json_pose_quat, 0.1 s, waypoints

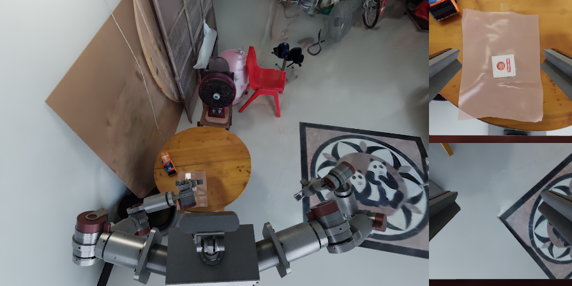R 310 -476 251, 31 1 -95, 61 -77 19, 82. L 442 128 136, 47 2 -88, 3 -100 -1, 83. Camera -197 -25 1500, 55 0 -83, -4 -100 -2
{"right": {"position": [0.310, -0.476, 0.251], "rotation": [0.046, 0.928, 0.338, 0.148], "gripper": 0.082}, "left": {"position": [0.442, 0.128, 0.136], "rotation": [0.007, -0.970, -0.014, -0.244], "gripper": 0.083}}

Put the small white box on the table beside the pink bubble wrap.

{"left": {"position": [0.444, 0.126, 0.113], "rotation": [0.016, -0.965, -0.026, -0.260]}}
